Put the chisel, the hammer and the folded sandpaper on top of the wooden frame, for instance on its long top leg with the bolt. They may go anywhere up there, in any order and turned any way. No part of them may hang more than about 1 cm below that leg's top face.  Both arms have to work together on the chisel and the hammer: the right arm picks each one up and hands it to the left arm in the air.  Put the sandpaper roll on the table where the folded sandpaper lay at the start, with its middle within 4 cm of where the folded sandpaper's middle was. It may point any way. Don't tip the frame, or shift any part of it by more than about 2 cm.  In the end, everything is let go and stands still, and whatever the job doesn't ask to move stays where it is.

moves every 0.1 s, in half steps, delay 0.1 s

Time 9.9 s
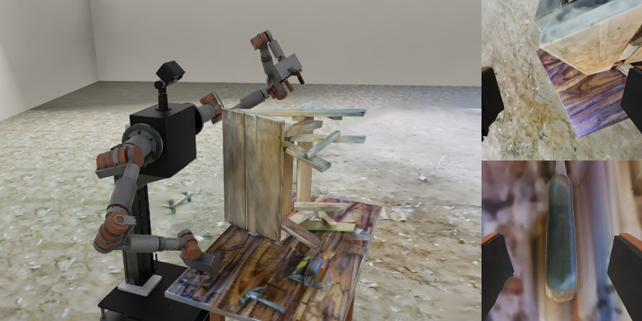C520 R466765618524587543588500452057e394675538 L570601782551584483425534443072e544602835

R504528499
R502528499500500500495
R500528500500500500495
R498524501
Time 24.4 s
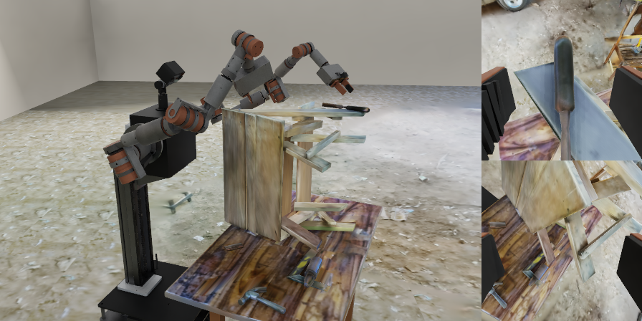C520 R517586652526577559586454522069e462594591 L622597735557562446431500427058e543600821

L495488504
hold
hold
R504510499500502500500e502510495
R519536493500510506500e512528491
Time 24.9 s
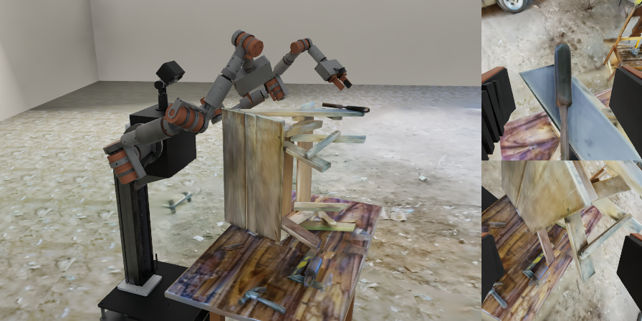C520 R517586653526577559586454522069e462596591 L621593736557562446431500427058e542598822

R537572484501518515500e523550487
R552606479501526519500e531576485
R560638472498536524500e534598481
R562666467500542528500e530618478
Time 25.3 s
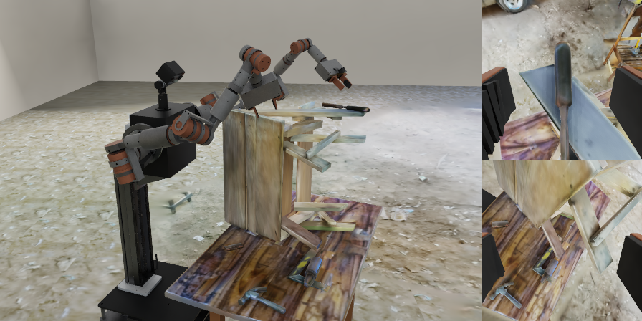C520 R525604649527580554593464508069e467608588 L621593736557562446431500427058e542598822

R558688462500546530500e525638476
R550706456500552530500e514652476
R536716453500556528500e500660477
R518720451499556526500e483662476
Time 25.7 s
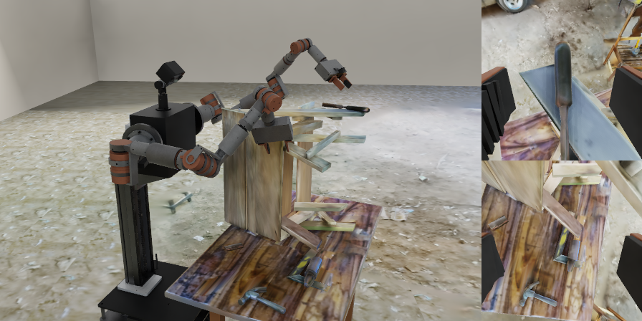C520 R537643640528586543595483472069e471636583 L621593736557562446431500427058e542598822

R501718451498558524500e467660480
R484710450497558522500e453654483
R470696453499554520500e442644487
R460676455499550515500e434628488
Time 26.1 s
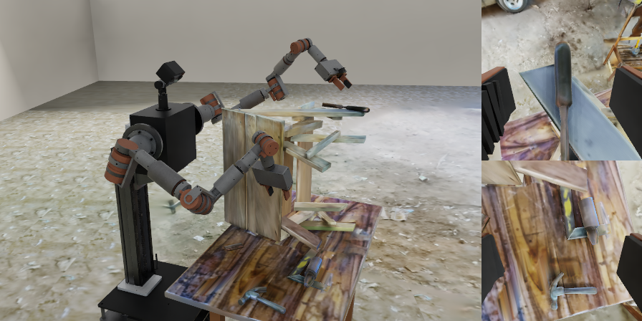C520 R536686630530591529575496434069e464668579 L621593736557562446431500427058e542598822

R453652458498546511500e430610489
R451628465497540510500e433592492
R456602472498532507500e443570495
R465572479498524505500e456550497
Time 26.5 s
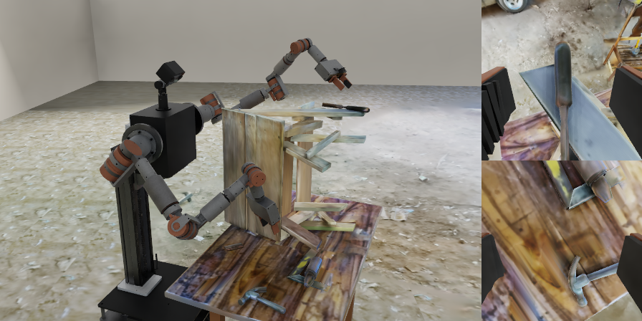C520 R527716622530594517550500414069e451689577 L621593736557562446431500427058e542598822

R476540487499514503500e474528499
R490516497e489512500
R497504499
hold
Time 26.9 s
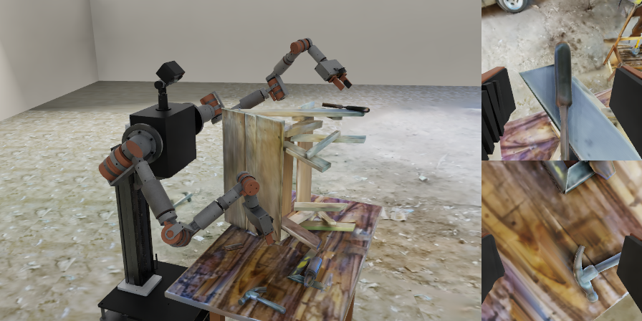C520 R524723620530594514543500410069e445695577 L621593736557562446431500427058e542598822

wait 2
R499508504498502501500e501502502
R498534513494506500500e495510508
R494564530490510497500e487524516
R486590548487512494500e478534521
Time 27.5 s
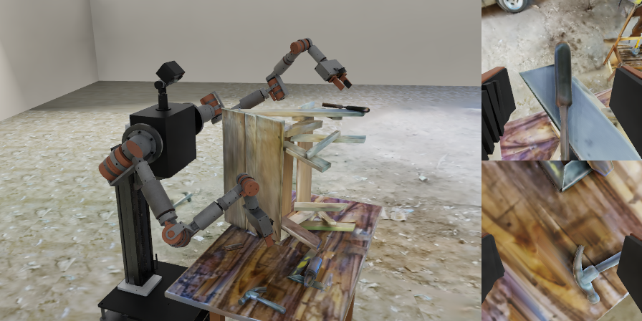C520 R524728621532594510539497408069e444697578 L621593736557562446431500427058e542598822

R475606567486512490500e472542527
R463610586488510485500e465546532
R452604607492504479500e459548534
R439592625499498475500e457546533
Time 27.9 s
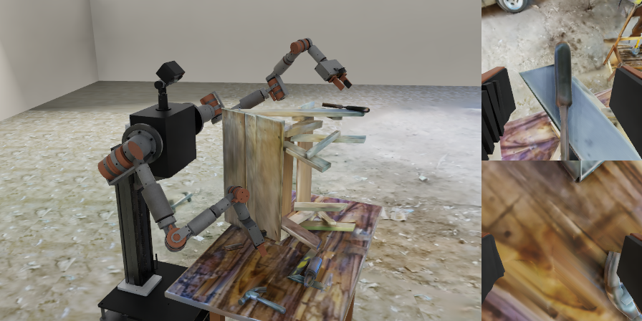C520 R519749636542591498529484405069e438705583 L621593736557562446431500427058e542598822

R426574642509492473500e454544532
R413554651516488475500e454540532
R403536653521486477500e458536530
R400518645525484480500e462530525
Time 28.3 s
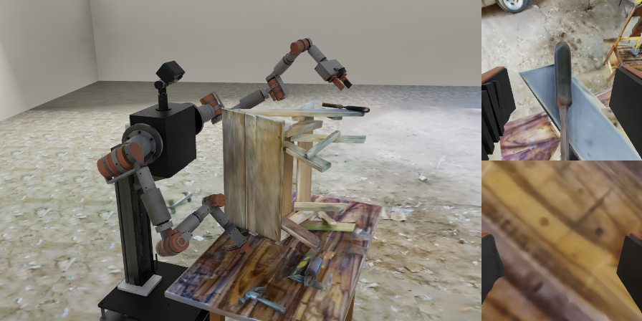C520 R504762666560580507530486405069e429714590 L621593736557562446431500427058e542598822

R405504624524484485500e466522519
R424496594522486490500e475516513
R452496556513490495500e485510505
R480500520e494504502
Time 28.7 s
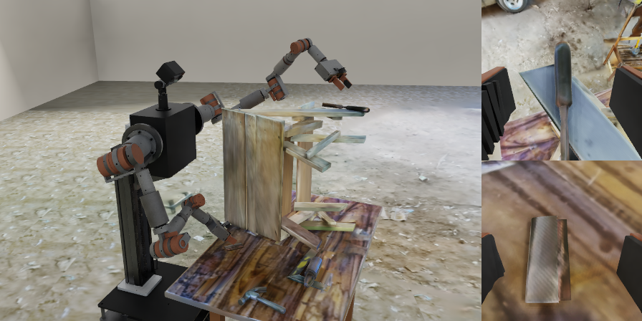C520 R487763689566571526539498408069e423718594 L621593736557562446431500427058e542598822

R497500503
hold
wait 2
R505522502e494502502
R516566503e489506504
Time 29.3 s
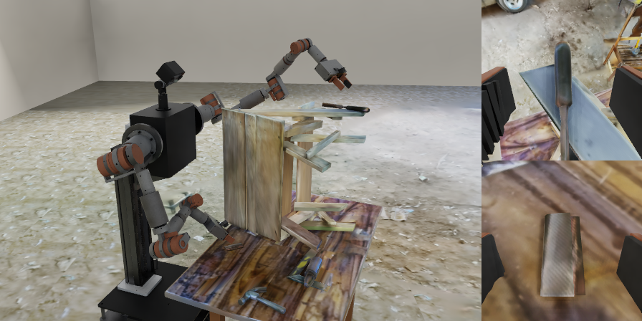C520 R486763691566570528540499408069e423719594 L621593736557562446431500427058e542598822

R515578499500498500500e488506502
R506542498e494502500
R499510498
hold
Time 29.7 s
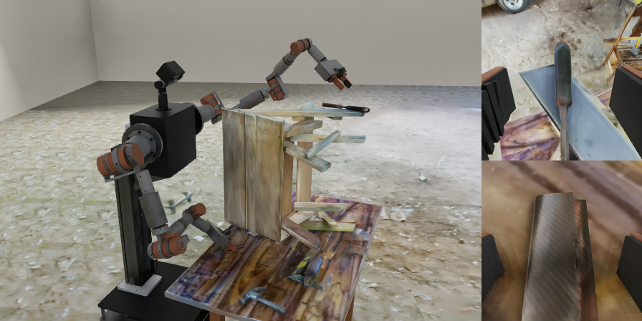C520 R489774691566570528540499409069e421719595 L621593736557562446431500427058e542598822

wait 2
R500502500500500500495
R500504500500500500495
R500504500500500500495
R500506500501500502495
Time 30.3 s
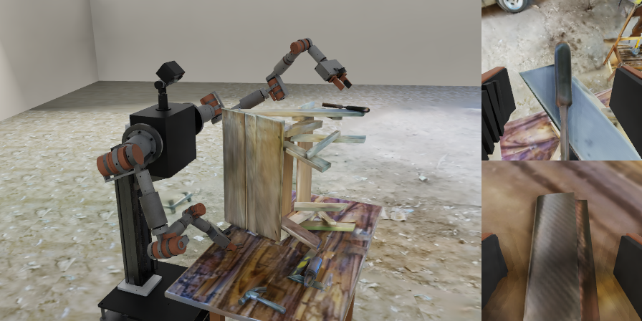C520 R488774691566569529541499409064e421719595 L621593736557562446431500427058e542598822

R500506500501500502495
R500504500498500501495
R499504496500502500495
R497502497
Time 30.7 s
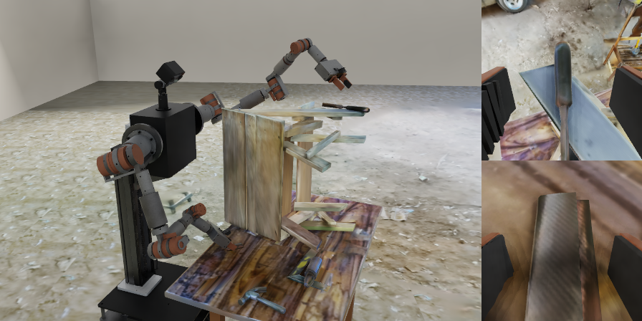C520 R488774691566570529541500409057e421719595 L621593736557562446431500427058e542598822

R497504497
R497504497
R500500500
R500500500
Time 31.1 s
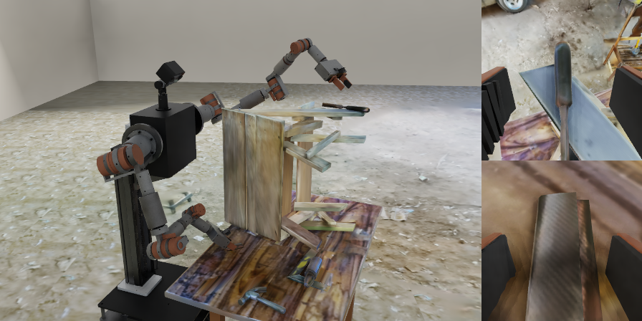C520 R488774691566569529541500409055e420720595 L621593736557562446431500427058e542598822

R500500500
R500498500
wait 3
R500500500500500500495
R500498500500500500495
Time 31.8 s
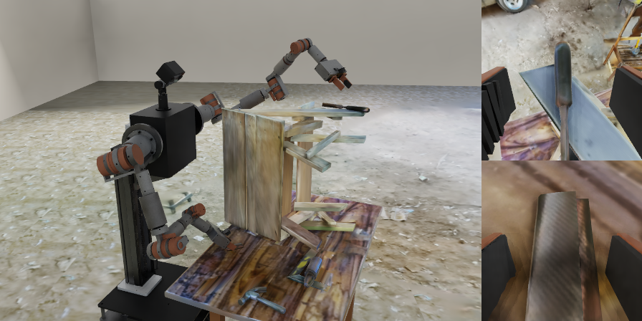C520 R488774691566569529541500409053e420720595 L621593736557562446431500427058e542598822

R500498500500500500495
R500498500500500500495
R500500500500500500495
R500500500500500500495
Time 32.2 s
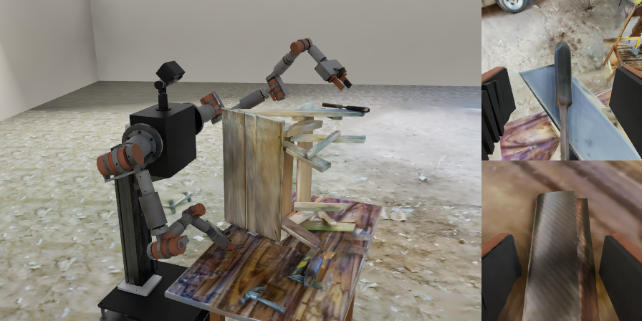C520 R488774691566569529540500409046e420720595 L621593736557562446431500427058e542598822

R500500500500500500495
R500500500500500500495
R500500500500500500495
R500500500500500500495
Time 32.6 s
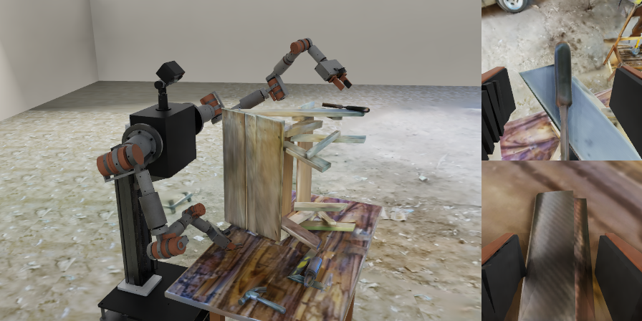C520 R488774691566569529540499409042e420720595 L621593736557562446431500427058e542598822

R500500500500500500507
hold
R500488500
R499476498
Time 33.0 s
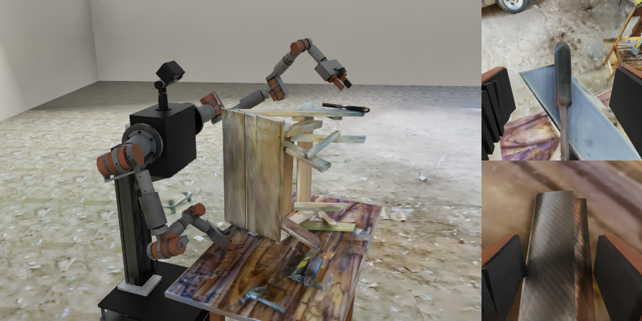C520 R488774691566570529540500408041e421719595 L621593736557562446431500427058e542598822

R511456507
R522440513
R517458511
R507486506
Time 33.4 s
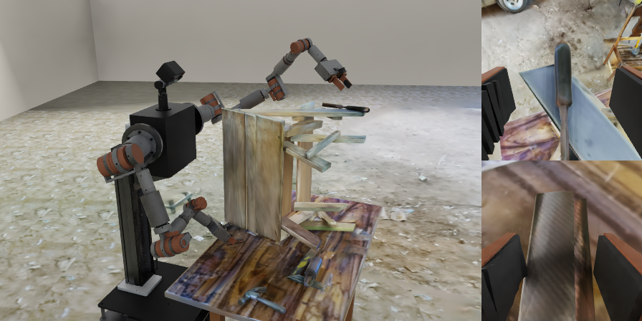C520 R490766692566570529540500408040e424718595 L621593736557562446431500427058e542598822

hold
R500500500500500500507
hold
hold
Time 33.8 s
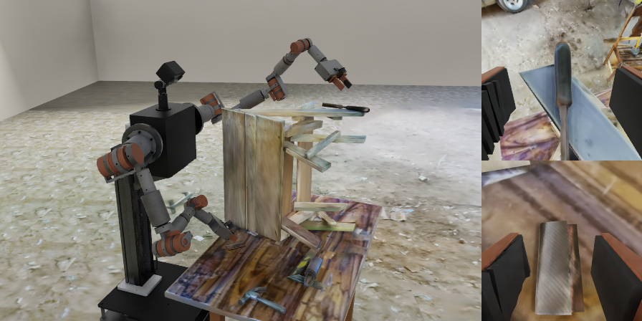C520 R491764692566569529540500408037e425718596 L621593736557562446431500427058e542598822

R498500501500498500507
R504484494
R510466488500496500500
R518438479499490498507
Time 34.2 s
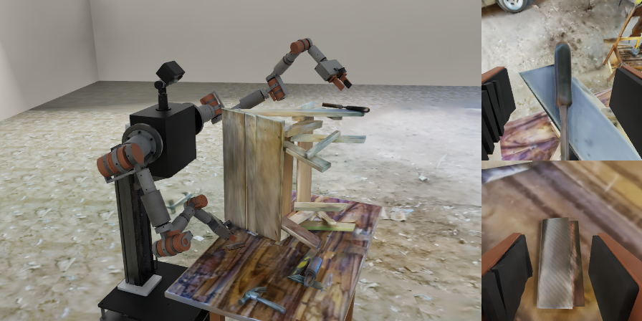C520 R490763692565570530542500409034e427716594 L621593736557562446431500427058e542598822

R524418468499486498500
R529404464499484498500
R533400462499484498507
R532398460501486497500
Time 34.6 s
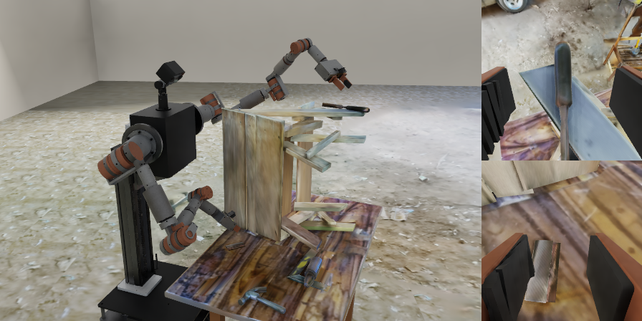C520 R494746686561570536551500414031e436706584 L621593736557562446431500427058e542598822

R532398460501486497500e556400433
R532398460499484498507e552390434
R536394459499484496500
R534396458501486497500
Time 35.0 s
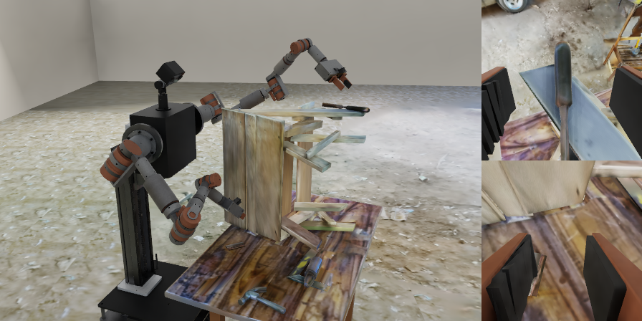C520 R500725678557570543561500420028e446687571 L621593736557562446431500427058e542598822

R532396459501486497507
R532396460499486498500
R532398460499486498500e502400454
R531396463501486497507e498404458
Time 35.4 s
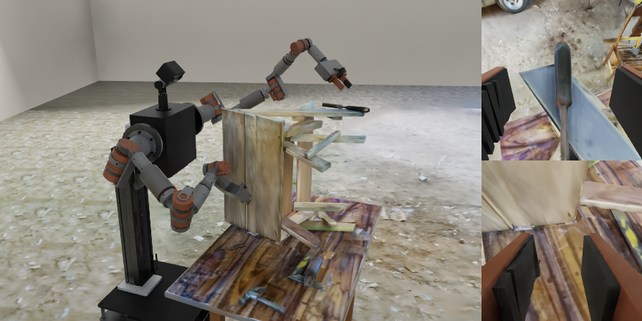C520 R506704671551570550570500428025e449668561 L621593736557562446431500427058e542598822

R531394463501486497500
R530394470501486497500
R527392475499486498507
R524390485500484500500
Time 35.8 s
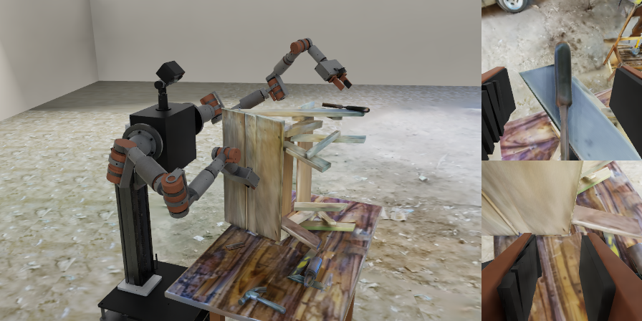C520 R512683665546569556578500437022e449652555 L621593736557562446431500427058e542598822

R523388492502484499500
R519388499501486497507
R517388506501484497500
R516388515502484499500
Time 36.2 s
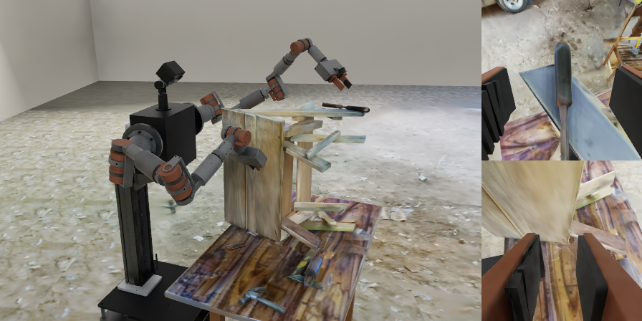C520 R516660663539569561585500447019e453642558 L621593736557562446431500427058e542598822

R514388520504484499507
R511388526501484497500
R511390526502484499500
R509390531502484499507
